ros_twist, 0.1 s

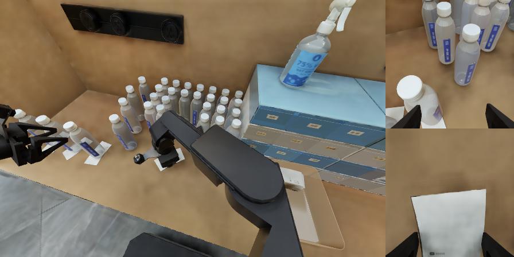R 577 104 56, 0 1 -100, 70 71 0, 59. L 480 391 233, 81 -25 -53, -29 -96 0, 61. Base. Camera 363 -51 571, 61 15 -78, 27 -96 3

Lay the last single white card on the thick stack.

right_twist: {linear: {x: -0.006, y: -0.001, z: -0.003}, angular: {x: -0.02, y: 0.00, z: 0.02}}
right_gripper: {position: 0.053}
left_twist: {linear: {x: 0.000, y: 0.000, z: 0.000}, angular: {x: 0.00, y: 0.00, z: 0.00}}
left_gripper: {position: 0.062}
cmd_vel: {linear: {x: 0.000, y: 0.000}, angular: {z: 0.00}}
